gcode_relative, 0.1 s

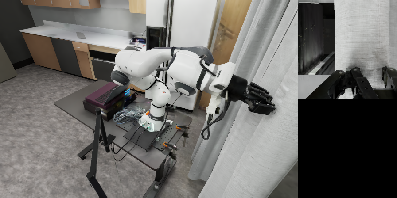R -290 -578 667, 18 -95 -24, 98 19 -2, 32. Camera -800 -475 956, 67 47 -58, 57 -82 0

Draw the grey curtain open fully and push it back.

G91 G1 X12.5 Y2.2 Z0.0 A0.0 B-0.2 C0.2 S0.0
